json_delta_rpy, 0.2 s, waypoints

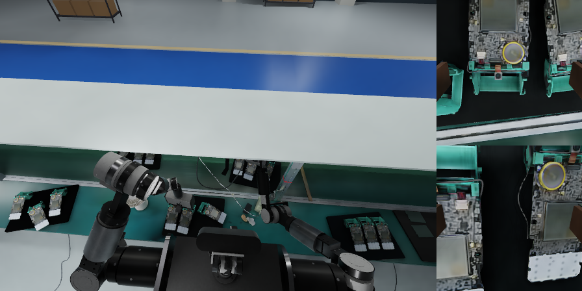R 669 -225 98, 35 -31 -88, -37 -91 18, 74. L 311 241 141, -2 1 -100, 17 99 0, 74. Camera -65 22 1195, 63 4 -78, 7 -100 1

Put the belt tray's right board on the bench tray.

{"right": {"position": {"x": -2.5, "y": -50.6, "z": -10.3}, "rotation": {"roll": 3.2, "pitch": 4.6, "yaw": -0.9}}, "left": {"position": {"x": 0.1, "y": 0.0, "z": 0.0}}}
